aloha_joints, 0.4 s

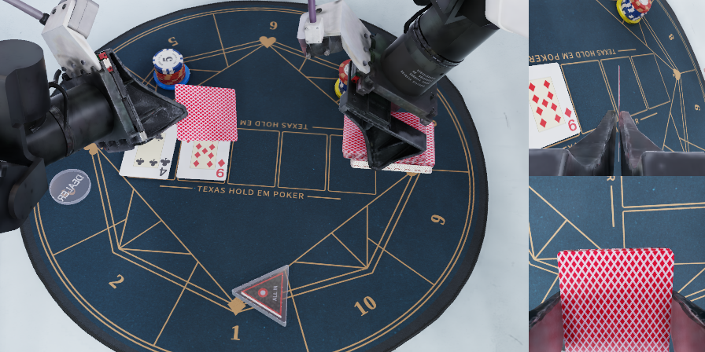R joints 25 112 94 -60 -28 -56, 345 -88 118, -2 52 -86, 99 -9 -8, 63. L joints -12 86 32 36 27 -32, 362 136 135, 74 -61 -27, -35 -69 63, 0. Camera -127 16 731, 56 2 -83, 4 -100 0
[-0.208, 1.495, 0.550, 0.624, 0.468, -0.557, 0.00, 0.428, 1.960, 1.644, -1.039, -0.497, -0.973, 0.73]

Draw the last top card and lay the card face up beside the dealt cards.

[-0.351, 1.453, 0.521, 0.645, 0.305, 0.524, 0.00, 0.356, 1.692, 1.279, -0.769, -0.413, -0.731, 0.66]
